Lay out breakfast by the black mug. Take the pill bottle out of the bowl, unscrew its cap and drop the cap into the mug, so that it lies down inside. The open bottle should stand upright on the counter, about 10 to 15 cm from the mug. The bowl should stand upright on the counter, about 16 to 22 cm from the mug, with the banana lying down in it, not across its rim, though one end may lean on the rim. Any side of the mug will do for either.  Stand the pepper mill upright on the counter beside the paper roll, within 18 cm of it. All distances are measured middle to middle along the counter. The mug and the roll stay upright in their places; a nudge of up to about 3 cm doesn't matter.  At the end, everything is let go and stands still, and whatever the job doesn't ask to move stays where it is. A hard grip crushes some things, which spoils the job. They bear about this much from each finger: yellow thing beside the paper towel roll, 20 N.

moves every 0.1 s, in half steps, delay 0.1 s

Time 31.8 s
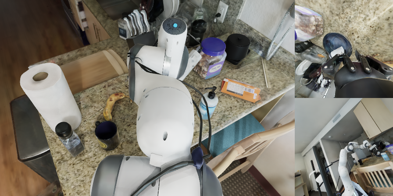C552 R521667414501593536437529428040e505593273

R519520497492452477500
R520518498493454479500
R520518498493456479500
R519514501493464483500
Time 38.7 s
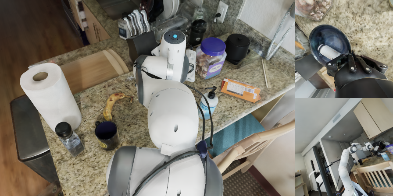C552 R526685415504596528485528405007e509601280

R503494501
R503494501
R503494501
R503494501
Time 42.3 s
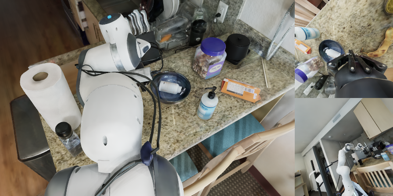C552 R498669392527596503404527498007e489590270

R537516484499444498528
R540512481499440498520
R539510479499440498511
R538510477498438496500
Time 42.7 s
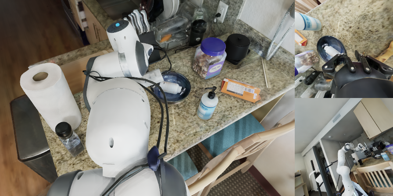C552 R503671391525596508407527475039e491587266

R534512479500438496500
R532516480501438497500
R532518480501438497500
R531520481499438498500
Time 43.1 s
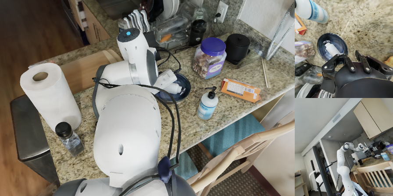C552 R509673388523596515418528450041e494584261

R528520485499438498500
R523524488500440500500
R520526491500440500500
R516532496501448502500
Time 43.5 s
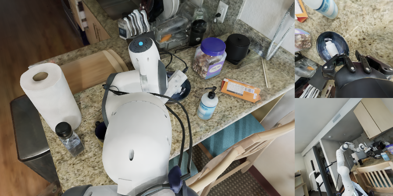C552 R514676386520596520436528428040e496582258

R510534501501456502500
R506532506501464502500
R500524509501474502500
R498520513503482501500
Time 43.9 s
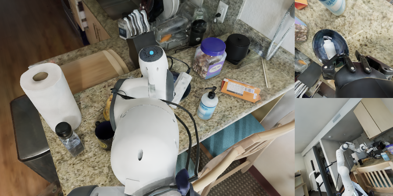C552 R517681385515596523451527417040e498581257

R495520516503488501500
R496524518503492501500
R497526520501494502500
R500528521501494502500
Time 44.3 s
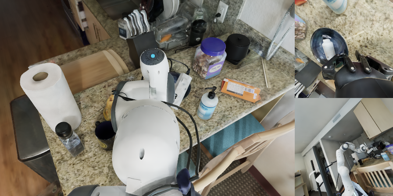C552 R517683385515596523454527415040e498581258

R500524521503494501500
R500518521503494501500
R499512519503494501500
R499508519503494501500
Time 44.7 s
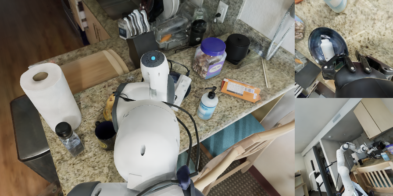C552 R517685385515596523454527415040e498582259

R498506517503494501500
R498506517503494501500
R499506514
R500506512
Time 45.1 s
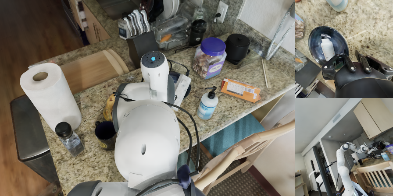C552 R517686386514596524456528415040e498582259

R499502510
R499500507
R499496507
R500496504
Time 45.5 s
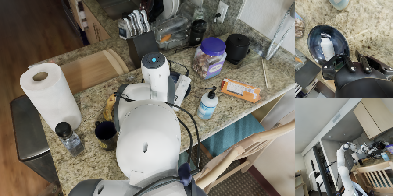C552 R517687387514596525457528414040e499583260

hold
hold
hold
hold
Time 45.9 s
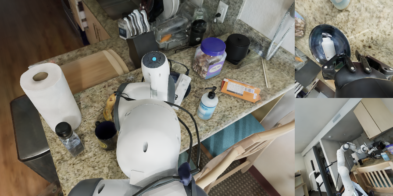C552 R517686388514596525456529415040e499583260

hold
R499500498498500501460
R499500498498500501460
R501500497497500499463
R501500497497500499472
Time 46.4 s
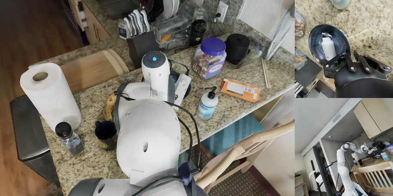C552 R517686388513596525456528415023e499583260

R501500497497500499482
R500502496497500499491
R500502496499500498493
R500502496500500500493
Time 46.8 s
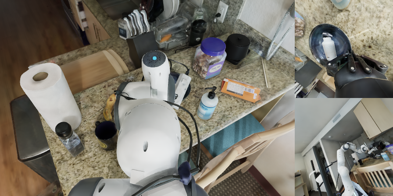C552 R517686388513596525456528414008e499583260

R500502496500500500493
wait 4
R492502486500502500493
R484502475
R471502455500506500493
R457500434500510500493
R444500419500512500493
R439502410499514498493
R439502406501514497493
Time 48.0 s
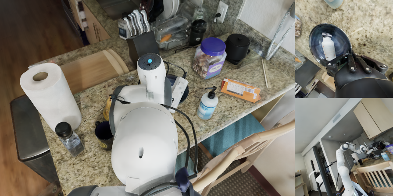C552 R513686382513596523454527415008e497581256

R442502406502514499493
R444502405502512499493
R446502406504514498493
R447500408504514498493
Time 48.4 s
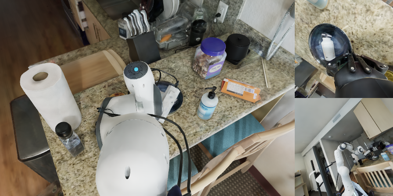C552 R505686372515596522450526417008e495577248

R447500412504514500493
R460500431504510500493
R466500439504510500493
R473500446504508500493
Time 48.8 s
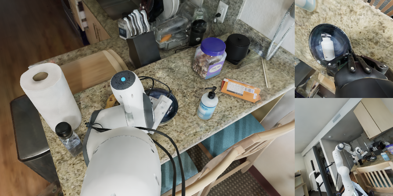C552 R498686362516597521447526419008e493575240

R475500454504508500493
R477500458504508500493
R479500466504508500493
R480500468504508500493
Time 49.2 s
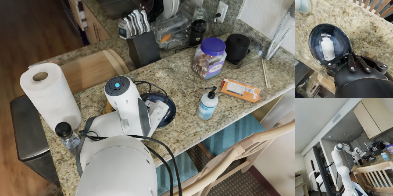C552 R495686357516597520445526421008e492574236

R482500471504508500493
R482500471504506500493
R482500471504506500493
R484500475504506498493
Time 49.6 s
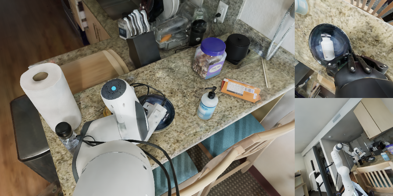C552 R493686354517596520444526421008e492573234

R486500478504506498527
R490500482504506500527
R492500486504504500525
R495494491504504500516
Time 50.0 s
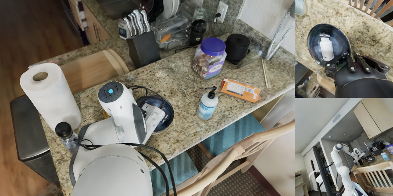C552 R492687352517597520443526422022e492573232

R496490497506504499508
R497488499506504499500
R498492501
R500496500
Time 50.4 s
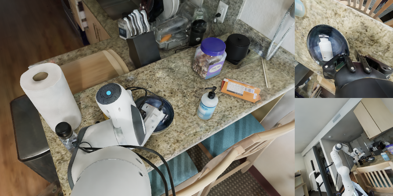C552 R491686351518596520442527423034e492573231

R502500504
R502502504
R502502504
R500502504
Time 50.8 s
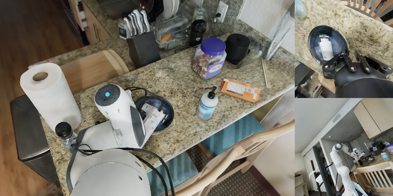C552 R491686351518596522442528424034e492573230

R500502504
R499502503
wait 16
R503472505501498502500
R504446507503496505500
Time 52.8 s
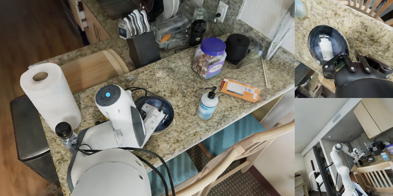C552 R491686351518596522442528424034e492573230

R518426515506490519532
R530414518508484532532
R550428525512480539529
R563448532514478542520
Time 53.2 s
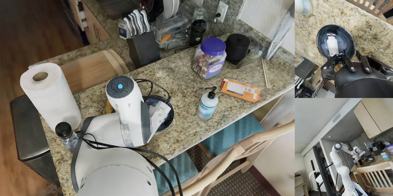C552 R495677356508596526442526423050e493572228

R546472525511482533511
R540490531512482530500
R529500536511482528500
R525504541511482528500
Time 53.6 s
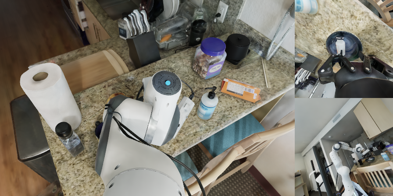C552 R505672359489594532444521420066e496572228

R519504535507486521500
R513508532506486519500
R501508527503486519500
R495508523504488520500
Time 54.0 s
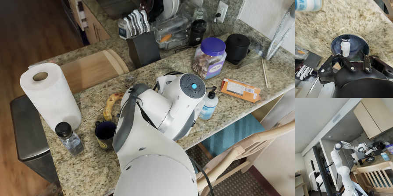C552 R511673364479591536447520418066e498573233

R495506521503488519500
R493506517502490517500
R493504517504490516500
R493502515504490516500
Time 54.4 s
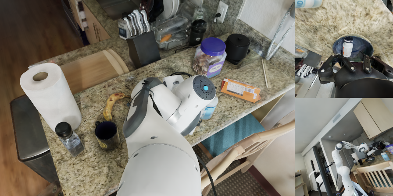C552 R513675367473589537448519417066e498574237

R494502515504490516500
R492500511502490512500
R490496508501492511500
R488494502500494509500
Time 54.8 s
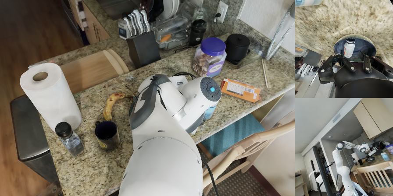C552 R514676369469587538449519416066e499575240

R485492501500494509500
R486492499500494509500
R486492499500496509500
R490494499501496506500
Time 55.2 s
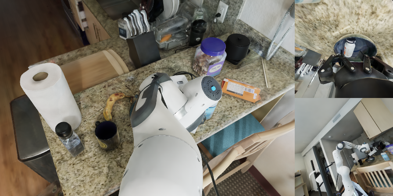C552 R513676369467587538450518415066e499575241

R495498498
hold
hold
hold
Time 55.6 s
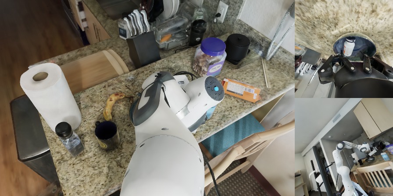C552 R512675369464586537451517414066e499575241

hold
hold
hold
hold
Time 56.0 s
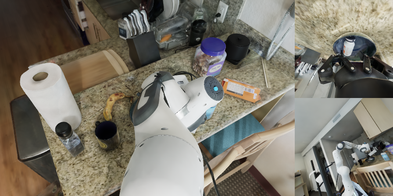C552 R512675369464586537451517414066e499575242

hold
R495514507
R487530514
R482542521
R482548526500502496500
R491540525
R493534524
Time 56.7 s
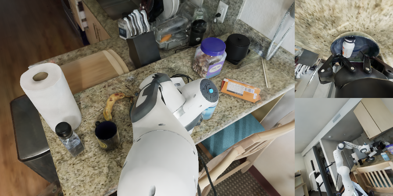C552 R509681370463586536451515414066e498576245

R495526523
R495522521
R495520521
R496514518
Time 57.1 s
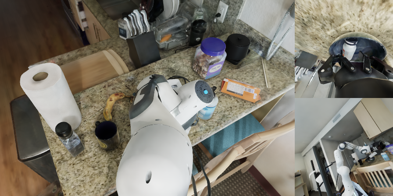C552 R508685372463586536451515414066e498577248

R495514516
R495514516
R495516516
R497514515
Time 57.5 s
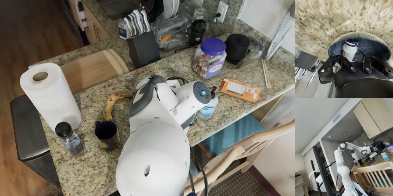C552 R507687373463586536451515414066e498578250

R499510514
R500504512
R501500511
R500500509
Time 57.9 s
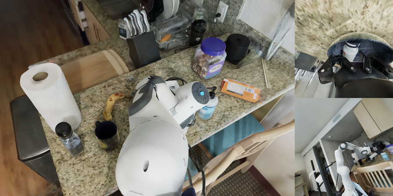C552 R506689374463586535451515414066e497579251

R500500509
R499500507
hold
hold
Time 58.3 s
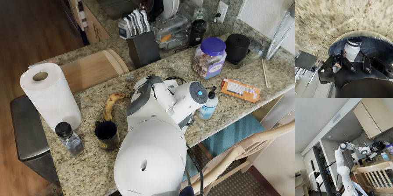C552 R506688376465586537451517414066e497579252

R505502497
R504502495
R503500496
hold
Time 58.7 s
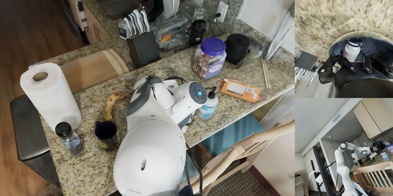C552 R507688376466586537451517415066e497579252

R498500496
R498500496
R498500496
R498500496
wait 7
R499498498500500500460
R499498498500500500460
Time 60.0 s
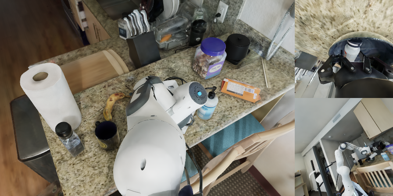C552 R506689376466586537451517415064e497579252

R499498498500500500460
R499498498500500500460
R499498498500500500460
R499498498500500500460
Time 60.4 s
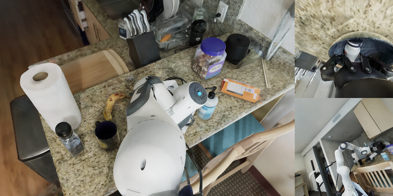C552 R506689376466586537451517415050e497579252

R499498498500500500460
hold
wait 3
R496482505
R490466508
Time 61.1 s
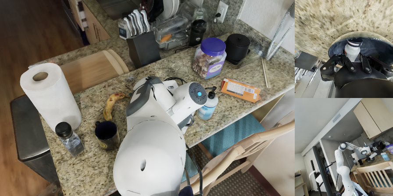C552 R506689375465586537451517415050e497578251

R479436512499496489490
R468414513497490479490
R456396508495486466490
R449388503494484460490
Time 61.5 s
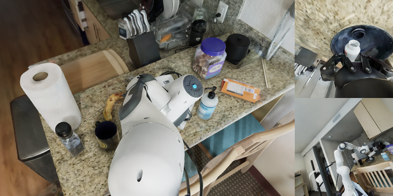C552 R503681376470588536456521413050e496577247

R446394484494484455490
R443402467493484454490
R448420451493484454490
R453436439494486455490
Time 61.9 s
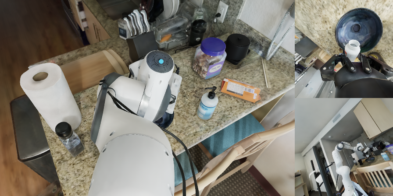C552 R494665374487594533472529408050e495574238

R467458445494490464490
R471472434494492464490
R473478426495492462490
R480484434495494466490
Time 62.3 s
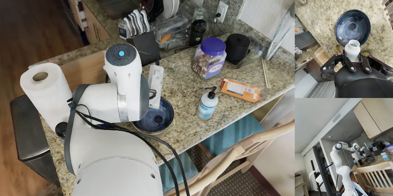C552 R486658366503595531486531406050e494573229

R474484428497492465490
R475486420498492462490
R482488430497494465490
R477488426498492462490
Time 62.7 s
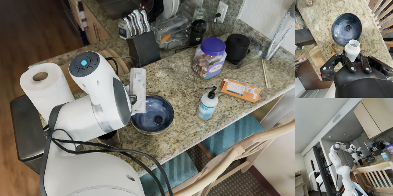C552 R481656356517594530499531405050e494572221

R478486423498492460490
R482486434500494466490
R479486429500494463490
R479486425501492461490
